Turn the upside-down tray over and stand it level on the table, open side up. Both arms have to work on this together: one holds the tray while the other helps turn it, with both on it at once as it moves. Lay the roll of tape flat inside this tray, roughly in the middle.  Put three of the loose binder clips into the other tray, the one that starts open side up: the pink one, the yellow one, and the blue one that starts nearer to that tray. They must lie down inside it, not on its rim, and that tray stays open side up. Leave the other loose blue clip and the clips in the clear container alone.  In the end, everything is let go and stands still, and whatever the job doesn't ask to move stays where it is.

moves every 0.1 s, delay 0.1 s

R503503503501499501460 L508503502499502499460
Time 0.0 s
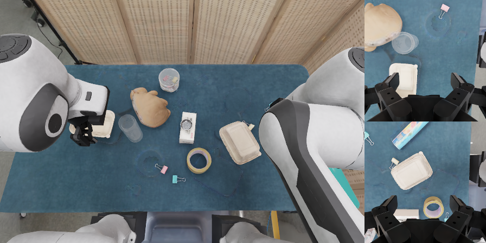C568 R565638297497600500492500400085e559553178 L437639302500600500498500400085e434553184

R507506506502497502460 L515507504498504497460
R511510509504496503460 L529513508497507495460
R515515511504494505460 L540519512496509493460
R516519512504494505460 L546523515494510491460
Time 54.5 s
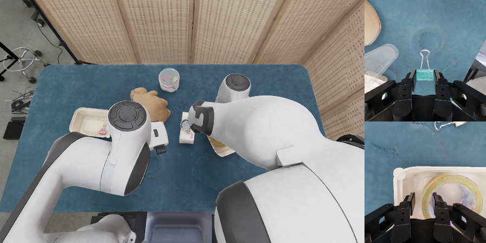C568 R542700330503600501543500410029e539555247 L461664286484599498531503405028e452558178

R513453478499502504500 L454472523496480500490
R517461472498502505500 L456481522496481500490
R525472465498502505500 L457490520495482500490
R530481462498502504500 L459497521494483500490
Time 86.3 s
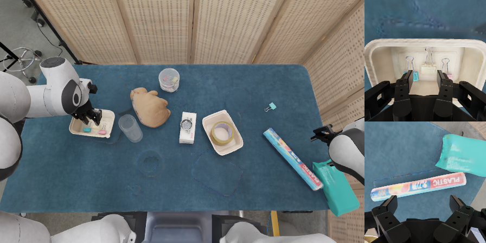C568 R624672292500600500542500409085e586551196 L400700329497598479600501491041e421556259

L507433491500501498540
L509445491500501497540
L510466491500501497540
L510483491499501496530
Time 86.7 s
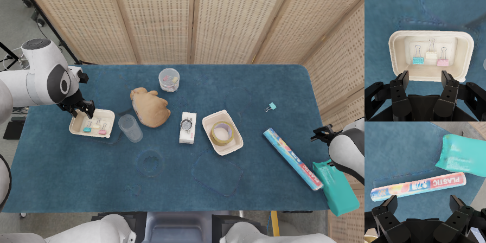C568 R624672292500600500542500409085e586551196 L399682329495598480600504492061e426551248

L510494491499501496518
L510498491499501495506
L510498491499501495500
L510498491499502496500
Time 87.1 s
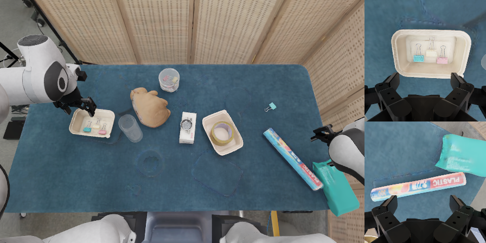C568 R624672292500600500542500409085e586551196 L400679329495598480600503492085e427550246

L507497492499502497500
L504496494
L502495496
L499496497
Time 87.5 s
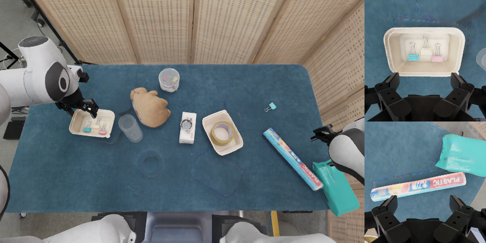C568 R624672292500600500542500409085e586551196 L402680327498598479600500490085e427549246

L498497498
L498499499
hold
hold
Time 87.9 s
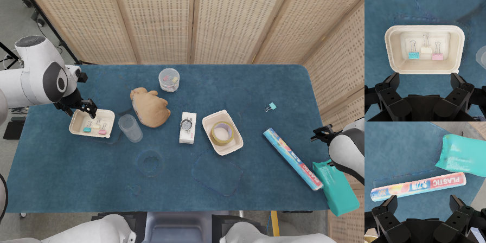C568 R624672292500600500542500409085e586551196 L402678326498598479600500490085e428549244

L501502501
L501502501
hold
hold
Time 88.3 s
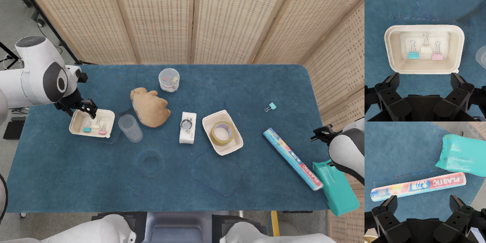C568 R624672292500600500542500409085e586551196 L402679326498598479599500490085e428549244

hold
hold
hold
hold
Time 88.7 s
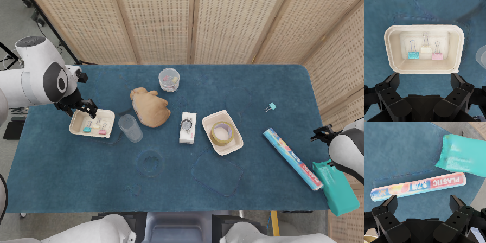C568 R624672292500600500542500409085e586551196 L402679326498598479599500490085e428549244

hold
hold
hold
hold
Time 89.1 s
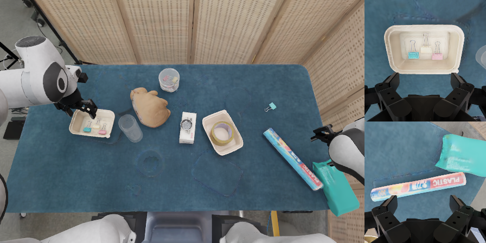C568 R624672292500600500542500409085e586551196 L402679326498598479599500490085e428549244

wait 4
L499500502
L499500502
L499499502
L499499502
done
